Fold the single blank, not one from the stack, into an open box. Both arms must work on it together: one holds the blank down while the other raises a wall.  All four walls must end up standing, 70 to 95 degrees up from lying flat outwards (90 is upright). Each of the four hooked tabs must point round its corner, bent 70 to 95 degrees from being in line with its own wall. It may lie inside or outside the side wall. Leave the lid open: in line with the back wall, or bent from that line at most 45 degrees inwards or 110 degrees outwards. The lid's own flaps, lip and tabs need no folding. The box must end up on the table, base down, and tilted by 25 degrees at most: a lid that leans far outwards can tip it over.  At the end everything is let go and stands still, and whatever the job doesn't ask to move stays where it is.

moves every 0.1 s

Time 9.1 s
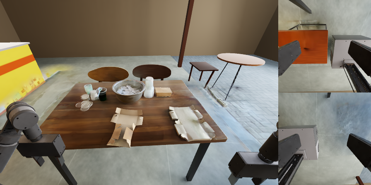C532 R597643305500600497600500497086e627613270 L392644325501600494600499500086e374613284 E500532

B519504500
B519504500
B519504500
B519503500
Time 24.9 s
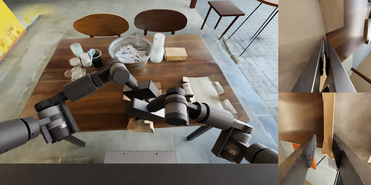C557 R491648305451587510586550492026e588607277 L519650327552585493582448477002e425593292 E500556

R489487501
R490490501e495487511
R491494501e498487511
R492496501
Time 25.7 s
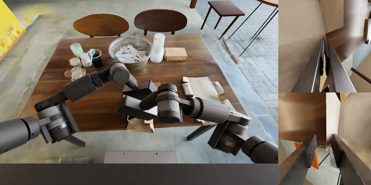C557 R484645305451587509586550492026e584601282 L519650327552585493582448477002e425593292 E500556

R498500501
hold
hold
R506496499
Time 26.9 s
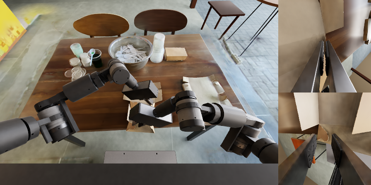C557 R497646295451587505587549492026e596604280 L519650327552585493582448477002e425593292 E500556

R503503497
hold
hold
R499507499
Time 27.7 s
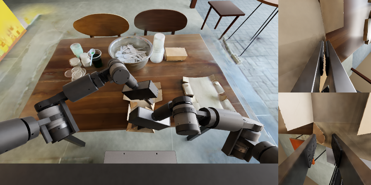C557 R495652294451587504587549491026e596607278 L519650327552585493582448477002e425593292 E500556

R488500500
R489498500
R491497501
R492496501
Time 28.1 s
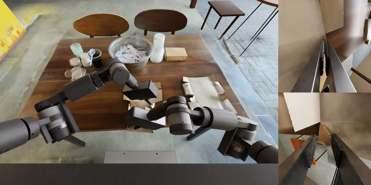C557 R491651295451587505587549492026e592606279 L519650327552585493582448477002e425593292 E500556

R493495500
R493493500
R492492500
R493493500e496490508
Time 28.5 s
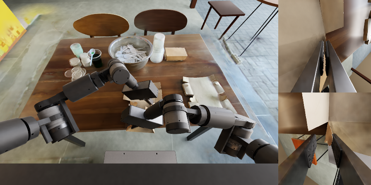C557 R488648295451587505586550492026e589604280 L519650327552585493582448477002e425593292 E500556

R493493500e496489509
R493494501
R493495501
R494497500
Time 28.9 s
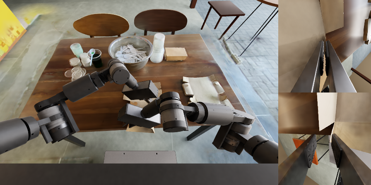C557 R485646295451587505587549492026e586601283 L519650327552585493582448477002e425593292 E500556

R494499500
R495499500
R495500500
R496500500
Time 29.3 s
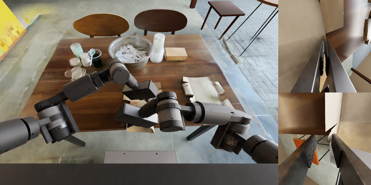C557 R483646296451587505586549491026e584600283 L519650327552585493582448477002e425593292 E500556

R497500500
R497500500e500494504
R497499500e500494504
R506497500
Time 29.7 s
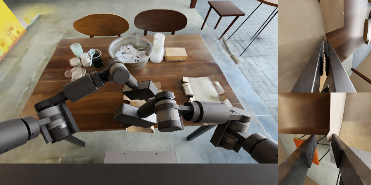C557 R482646295451587505586550492026e585598284 L519650327552585493582448477002e425593292 E500556

R514497499
R523486502
R529475505
R518484505
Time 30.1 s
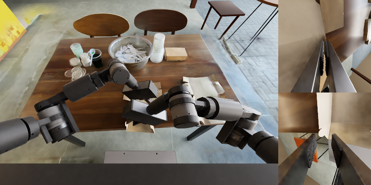C557 R491639296451587505586550492026e591598285 L519650327552585493582448477002e425593292 E500556

R505496502
hold
hold
R508499501
R516498502
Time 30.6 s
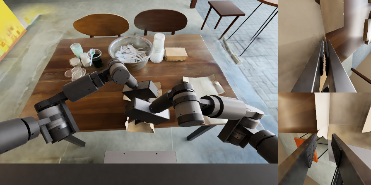C557 R494638297451587505586550492026e595598286 L519650327552585493582448477002e425593292 E500556

R529497505
R539496507
R546496513500500502500e538513487
R548496518500500504500e542515481
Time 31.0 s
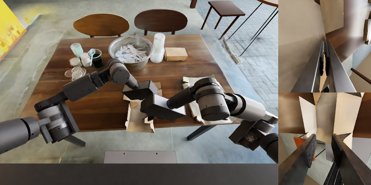C557 R511636301448586505585552493026e608600282 L519650327552585493582448477002e425593292 E500556

R546498524499501506500
R542498528500501507500
R535499533500501504500
R526499536500501502500
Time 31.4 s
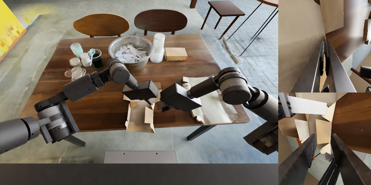C557 R527636313443582505581558493026e623601277 L519650327552585493582448477002e425593292 E500556

R518499544
R513500550
R504499549e480490517
R498499546e474490518
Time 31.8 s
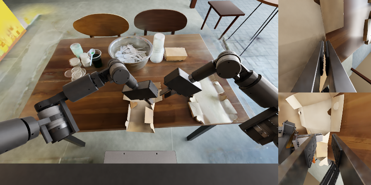C557 R532636334442581505581558492026e619596283 L519650327552585493582448477002e425593292 E500556

R488501541
R482504541
R470510527
R459515515
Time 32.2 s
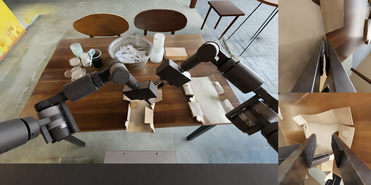C557 R523639349442581506581559492026e606591290 L519650327552585493582448477002e425593292 E500556

R462519507e459501502
R471522504e465504498
R480520501
R489516500
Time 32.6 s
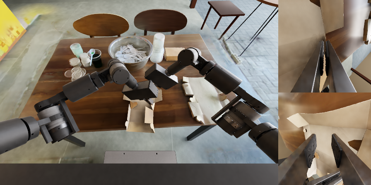C557 R511647350441581506580559492026e593592290 L519650327552585493582448478002e425593292 E500556

R495511500
R499509500
R499506500
R500505500
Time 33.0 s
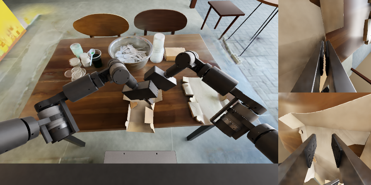C557 R511651351442581506581559492026e592592289 L519650327552585493582448478002e425593292 E500556

R500504500
R500503500
R500503500
R500503500
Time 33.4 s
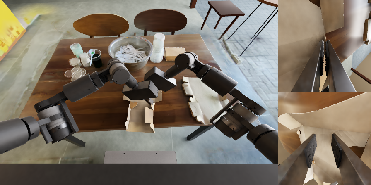C557 R511652351442581506581559492026e592593289 L519650327552585493582448478002e425593292 E500556

hold
hold
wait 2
L500499500500500500525
L500499500500500500525
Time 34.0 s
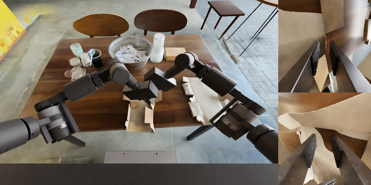C557 R511653351441581506580559492026e592593289 L519650327552585493582448478021e425594292 E500556

L500500500500500500509
hold
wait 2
L501495500501494498500
L503492500503488496500
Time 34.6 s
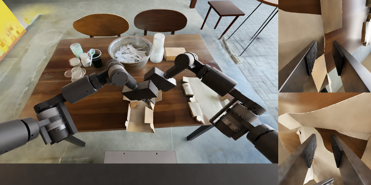C557 R511653351441581506580559492026e592593289 L519649327554584498583447482026e423596291 E500556

L503491500503487495500
L502492500503487495500
L505494499502493497500
L507496499
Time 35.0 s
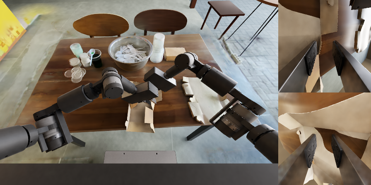C557 R511653351441581506580559492026e592593289 L520646326558581508582443492026e420602287 E500556

L507497500e510501496
L507498500e510502496
L506500499
L505500499
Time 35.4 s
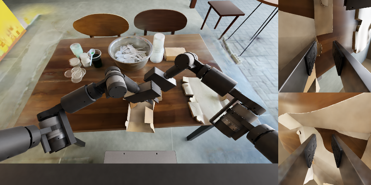C557 R511653351441581506580559492026e592593289 L523645326558581508582443492026e423602287 E500556

L504500500
L503499500
hold
hold
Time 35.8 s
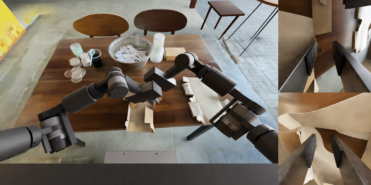C557 R511653351441581506580559492026e592593289 L524646326558581508582443492026e423602287 E500556

L491494499
L482487498
L478487485
L477490472
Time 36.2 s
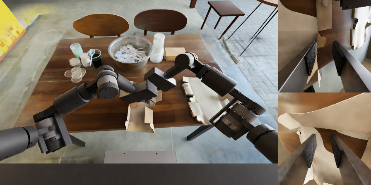C557 R511653351441581506580559492026e591593289 L517640322558581508581442491026e418604286 E500556

L480497459495503501500
L486501452490507501500e496515487
L493501471493505501500e502510490
L499500493
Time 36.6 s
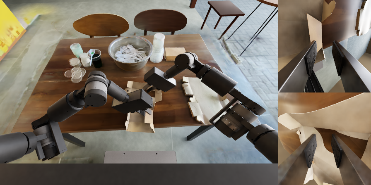C557 R511653351441581506580559492026e591593289 L512640307557582497582443492026e415609282 E500556

hold
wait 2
L500501480495503500500
L499502460491507500500
L500509464494504500500
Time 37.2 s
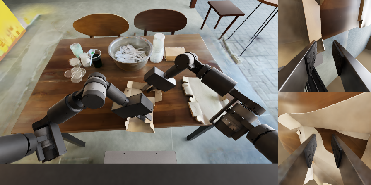C557 R511653351441581506580559492026e591593289 L512641298557582489581442491026e416611280 E500556

L501516474
L506514486
L512510496e514505490
L514502499e518502493
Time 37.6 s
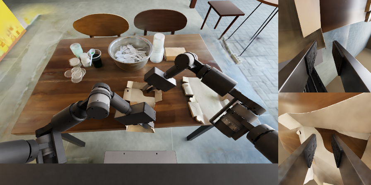C557 R511653351441581506580559492026e591593289 L515646293557581487581442492026e418614276 E500556

L514498498
L511496499
L508495499
L507496499
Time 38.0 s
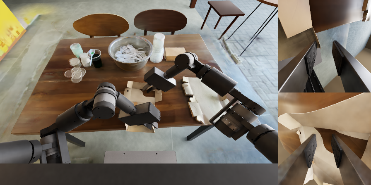C557 R511653351441581506580559492026e591593289 L519645292557581487581442492026e422614275 E500556

L507498500
L506500500
L505500499
L504500499
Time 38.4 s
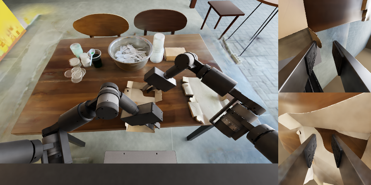C557 R511653351441581506580559492026e591593289 L521645292557581487581442492026e424613276 E500556

L503500500
hold
hold
L490496502
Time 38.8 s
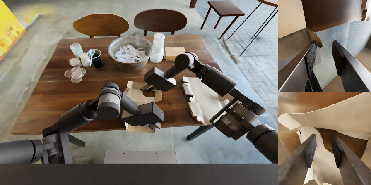C557 R511653351441581506580559492026e591593289 L521644292557581487581442492026e423613276 E500556

L480492504
L473494507
L468497509
L480499505
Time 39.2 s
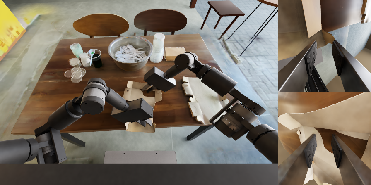C557 R511653351441581506580559492026e591593289 L511642295557581488581442492026e416614277 E500556

L495500501
hold
hold
L492504514505497500500
L484508527510494500500
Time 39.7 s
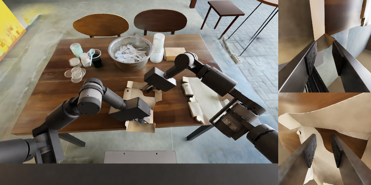C557 R511653351441581506580559492026e591593289 L508643299557582493581442492026e414614277 E500556

L491514531506496500500
L501518532
L507513521e509497502
L511506509e511499500
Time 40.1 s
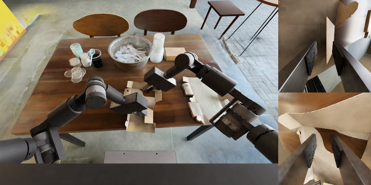C557 R511653351441581506580559492026e591593289 L508649310557582498582443492026e413614277 E500556

L512502503
L513499500
L514495499
L514491499
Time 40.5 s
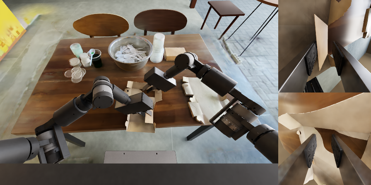C557 R511653351441581506580559492026e591593289 L514649310557582497581443492026e418613278 E500556

L514488499
L513486499
L511490499
L509494500
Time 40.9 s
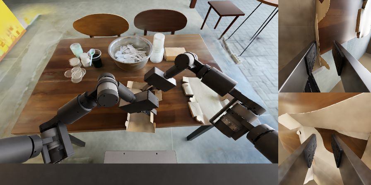C557 R511653351441581506580559492026e591593289 L519644309558582497581442492026e423610279 E500556

L507497500e501494506
L506498500e499494506
L505499500
L505500499
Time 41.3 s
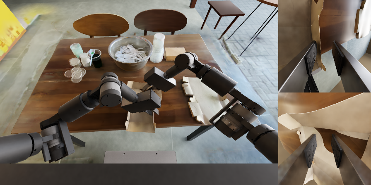C557 R511653351441581506580559492026e591593289 L521644309557582498582443491026e423608281 E500556

L504500499
L503500500
hold
hold
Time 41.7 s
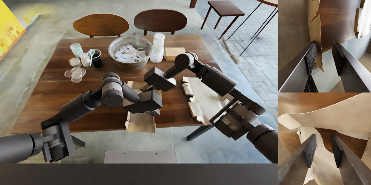C557 R511653351441581506580559492026e591593289 L522644309557582497582443492026e424608281 E500556

L494496500
L488491501
L483493502
L479496502
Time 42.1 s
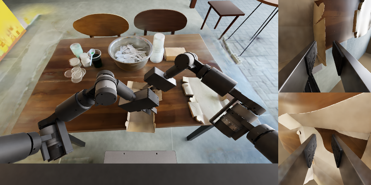C557 R511653351441581506580559492026e591593289 L517641309558582498581442491026e421608282 E500556

L486498501
L496500500
hold
hold
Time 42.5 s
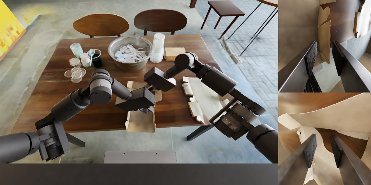C557 R511653351441581506580559492026e591593289 L515640310558582498581442492026e419609282 E500556

L490505499504498503474
L478510498507495506474
L474512498508495508500
L474512498509496508500
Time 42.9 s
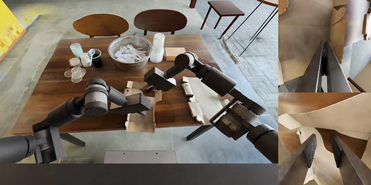C557 R511653351441581506580559492026e591593289 L507644309550586510586451491000e415612279 E500556

L482516500505497504500e496516481
L488520501e499517478
L495516499
L499512499
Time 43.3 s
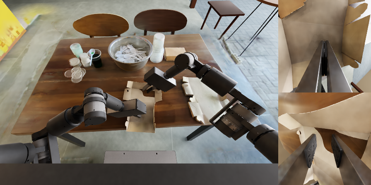C557 R511653351441581506580559492026e591593289 L502651309548587513588453492000e413617273 E500556

L500508500
L500507500e506507488
L500505500e508507487
L500504500
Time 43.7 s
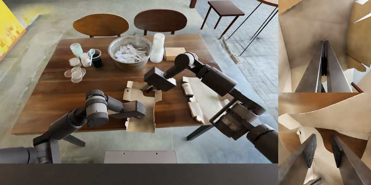C557 R511653351441581506580559492026e591593289 L502654309548587513588453491000e414619269 E500556

L500504500
L500503500
hold
Le504502496
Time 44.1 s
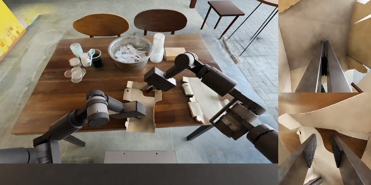C557 R511653351441581506580559492026e591593289 L502655309548587513588453491000e414620269 E500556

Le504502496
hold
hold
hold
R501493499
